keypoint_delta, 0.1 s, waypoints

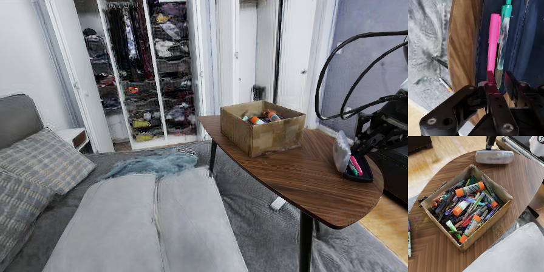R 412 270 485, -33 90 29, -84 -42 34, 19. Camera 315, -2 40 92, 100 4 0

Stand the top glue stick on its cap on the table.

R503428506526509469530523468
